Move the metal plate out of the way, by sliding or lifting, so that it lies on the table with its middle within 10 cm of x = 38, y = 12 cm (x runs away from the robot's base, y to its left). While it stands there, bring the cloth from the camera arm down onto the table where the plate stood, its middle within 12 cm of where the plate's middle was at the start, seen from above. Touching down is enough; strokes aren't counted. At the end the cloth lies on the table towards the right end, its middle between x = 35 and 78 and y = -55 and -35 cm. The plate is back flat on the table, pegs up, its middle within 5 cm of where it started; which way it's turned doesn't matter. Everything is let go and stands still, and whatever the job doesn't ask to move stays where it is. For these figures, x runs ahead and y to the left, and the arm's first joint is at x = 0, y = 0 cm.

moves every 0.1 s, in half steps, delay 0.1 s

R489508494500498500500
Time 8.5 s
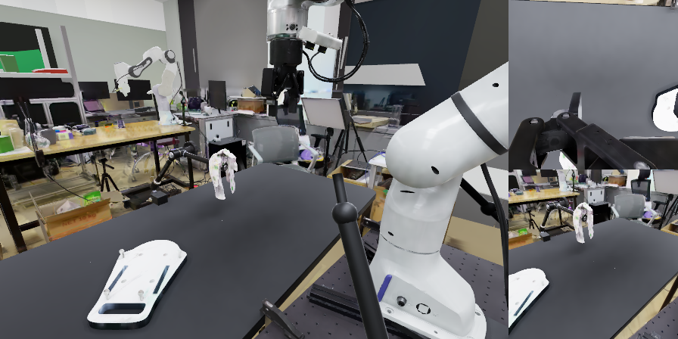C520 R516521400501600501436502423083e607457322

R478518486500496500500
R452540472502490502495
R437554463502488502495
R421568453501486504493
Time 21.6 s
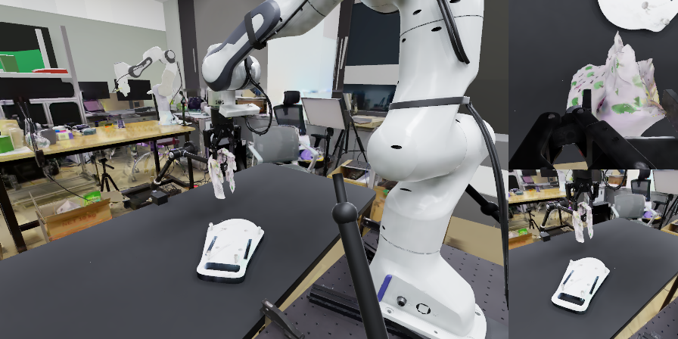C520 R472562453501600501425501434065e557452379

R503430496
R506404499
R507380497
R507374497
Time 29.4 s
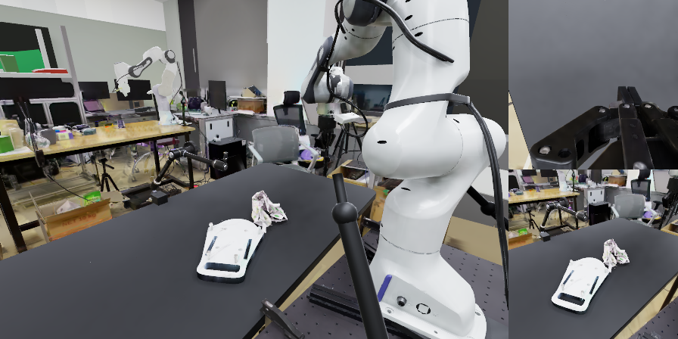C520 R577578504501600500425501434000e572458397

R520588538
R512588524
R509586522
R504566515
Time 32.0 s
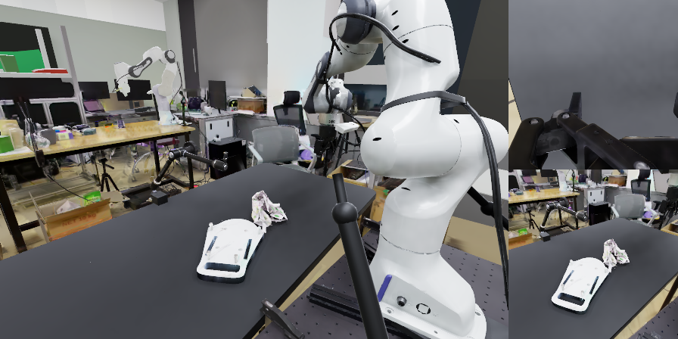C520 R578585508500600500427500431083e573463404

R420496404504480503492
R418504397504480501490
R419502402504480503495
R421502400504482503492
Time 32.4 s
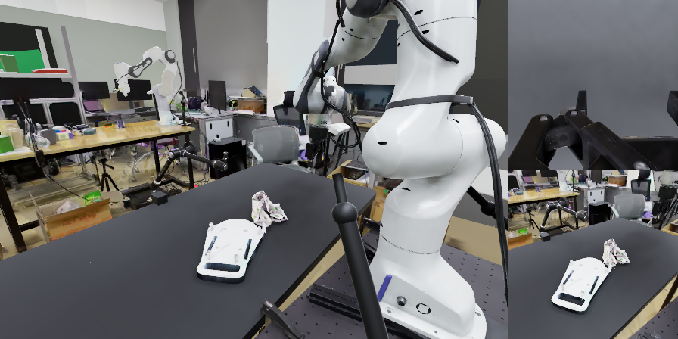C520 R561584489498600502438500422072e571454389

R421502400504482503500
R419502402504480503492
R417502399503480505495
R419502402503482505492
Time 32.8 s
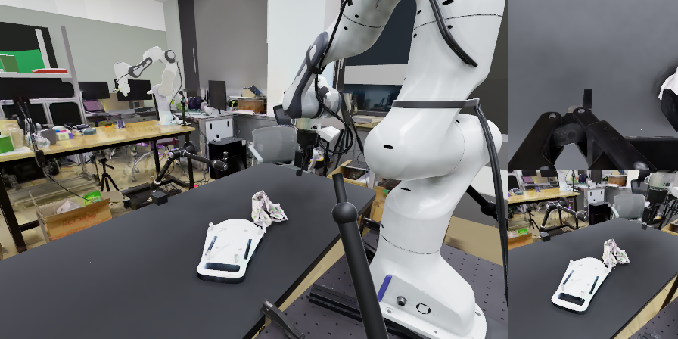C520 R544584468495600503450500413062e571448376

R419502402503482505495
R419502400503482505493
R417504399503482505500
R420508396503484505494
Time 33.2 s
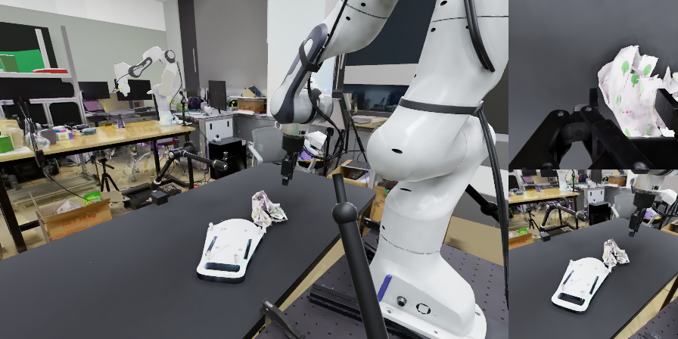C520 R526585448492600504463500407053e571446364

R420508396501486504500
R424510396502488502493
R424512396502488502500
R424516392502490502495
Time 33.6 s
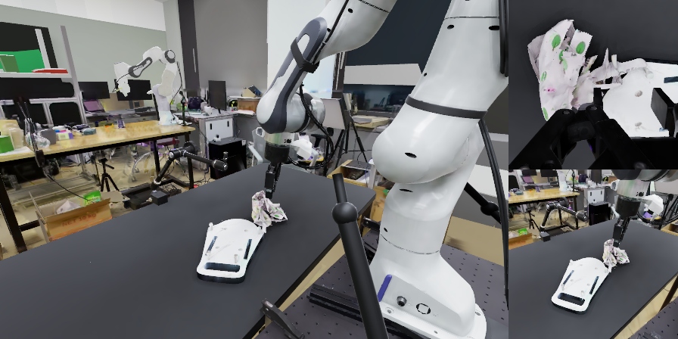C520 R509587426489599503474500403046e571445356

R427518391501492504500
R429518391502492502500
R431522389502494502500
R431526389500496502500
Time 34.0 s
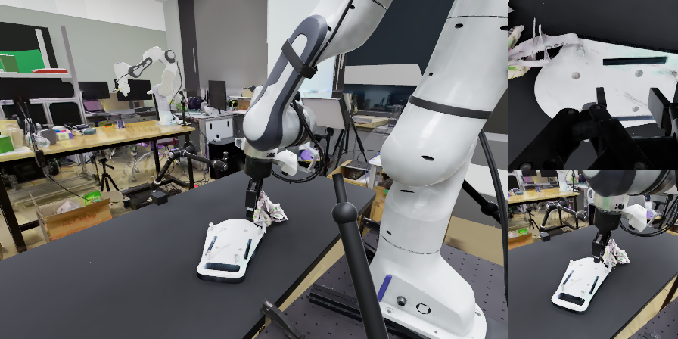C520 R494590403487599503481501402042e568446353

R431528389
R438528399500498500500
R443526405
R464520437
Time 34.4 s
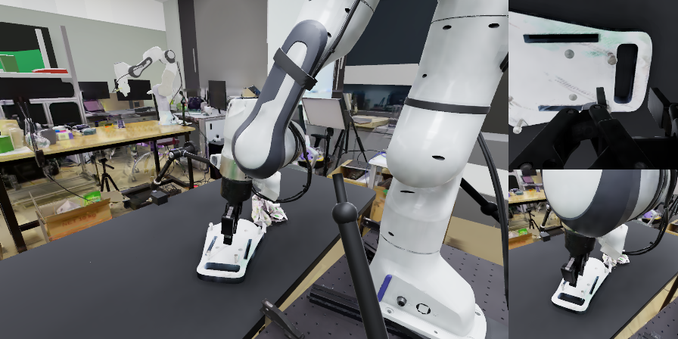C520 R480596380487599502483500401042e561447354

R474514459
R490504488
R497502495
hold
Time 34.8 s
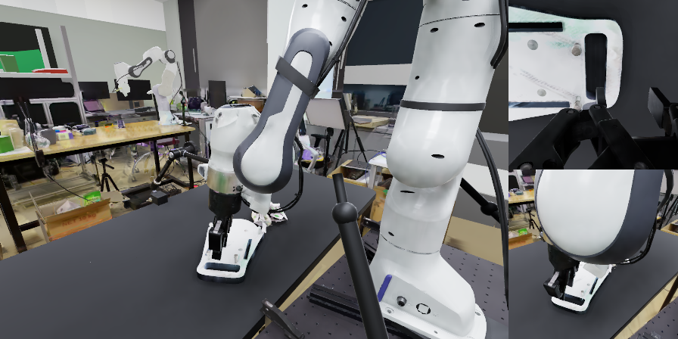C520 R476598372487599503483500401042e556448357

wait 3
R500514500
R498528500
R494560499
R491580503
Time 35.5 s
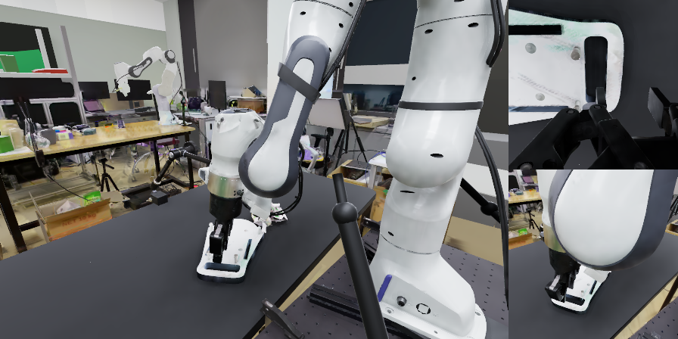C520 R476602372487599503483501401042e553449361

R489578502
R488564502
R488538502
R494532501
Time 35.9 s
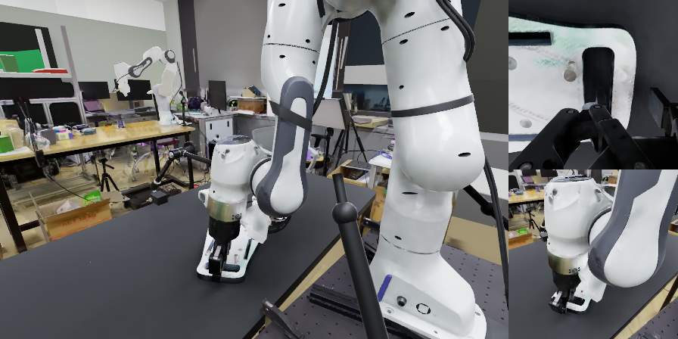C520 R475615373487599502483500401042e539456370

R498520502500500500491
R497510504502500500490
R500500500502500500461
R500498498500500500467
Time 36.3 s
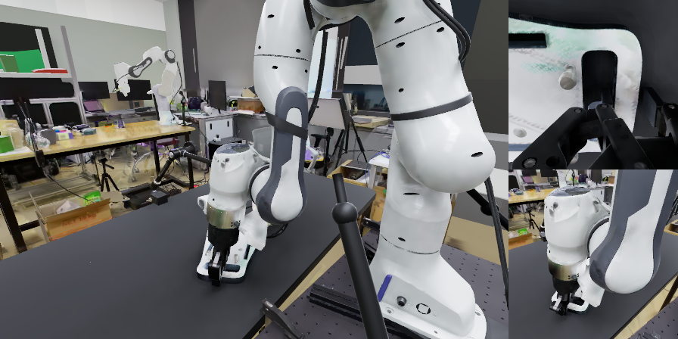C520 R474619373487599503483501401031e534459369

R502498500500500500471
R502498498500500500478
R500498500500500500478
R500498500500500500478
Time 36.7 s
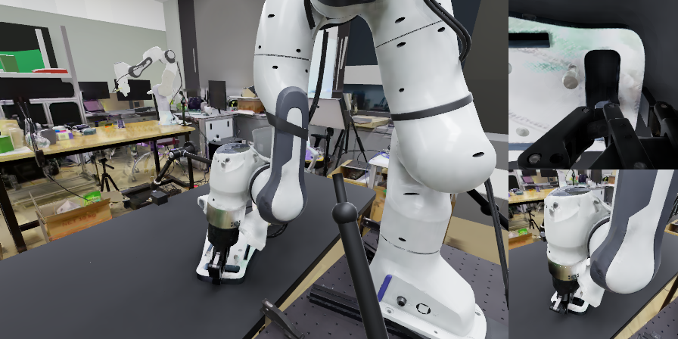C520 R474619373487599503483501401022e534459368

hold
hold
hold
R496490497
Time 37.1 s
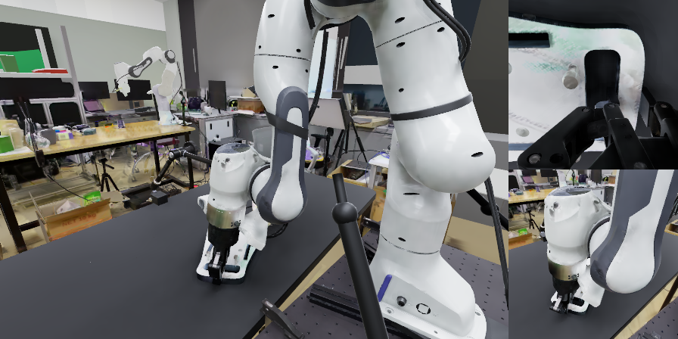C520 R474619373487599503483501401022e534459369

R491482494
R472482485
R457490481
R434498467
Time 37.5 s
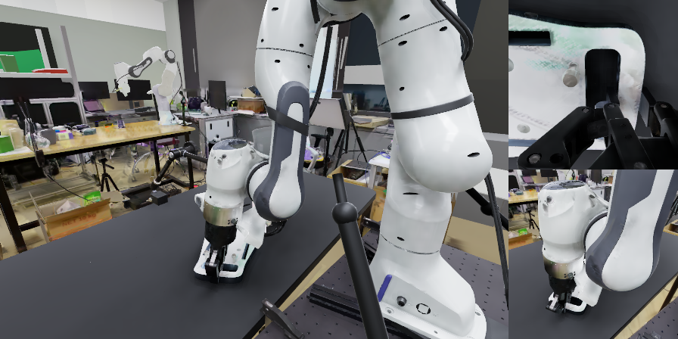C520 R472617371487599503483501401022e535458368

R420500458
R410500455
R410500455
R411500459
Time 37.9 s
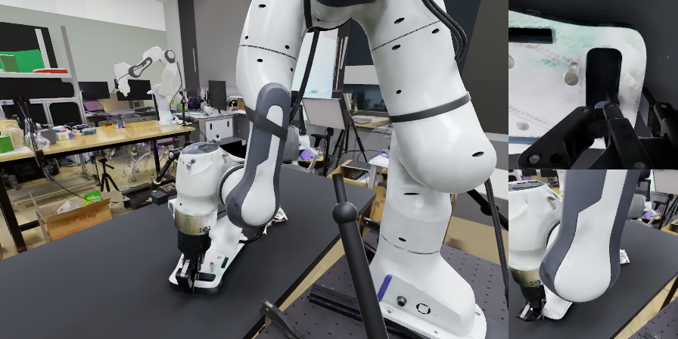C520 R457616363487599503483501401022e530462366

R414500457
R412500457
R412500455
R410500455
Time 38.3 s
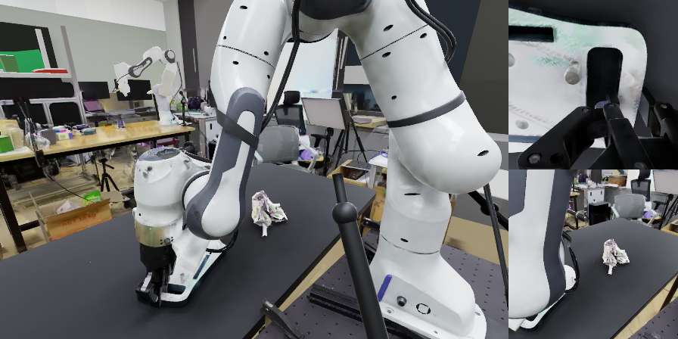C520 R440617354487599503483501401022e523467364

R412500455
R421500461
R431500466
R451502478
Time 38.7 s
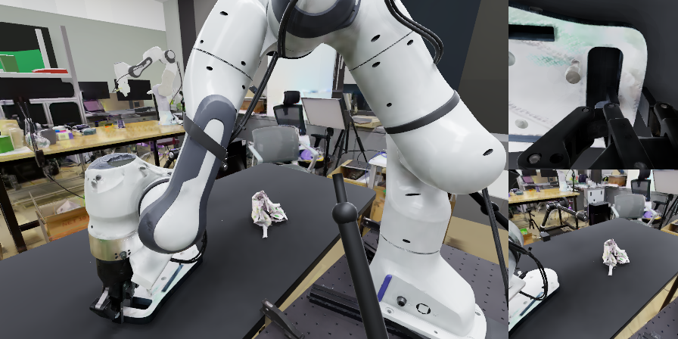C520 R425617345487599503483501401022e516474362

R464502484
R481502493498498500518
R490502496498498500518
R494500497498498500518e497502491
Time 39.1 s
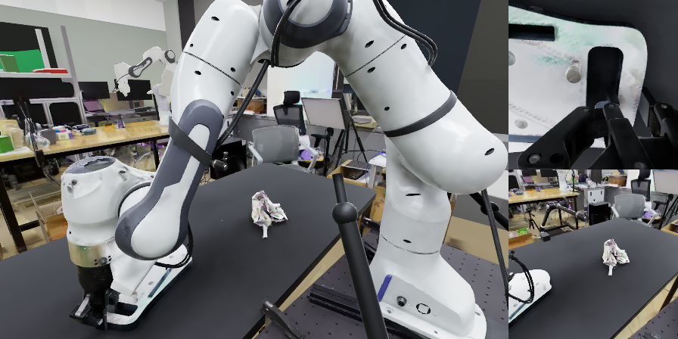C520 R419617343487599503483501401026e513477361

R502506498500500500510e498502489
R502506498
R502506500
R499504504
